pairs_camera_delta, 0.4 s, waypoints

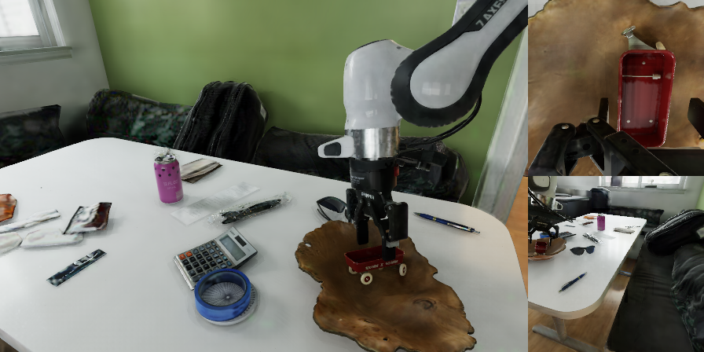R 198 131 565, 9 98 18, 26 15 -95, 76. Camera 433, -2 -90 -43

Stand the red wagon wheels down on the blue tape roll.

position x=-2 y=+18 z=+4 rotation rx=+1.3 ry=+0.5 rz=+1.2 grip=-1
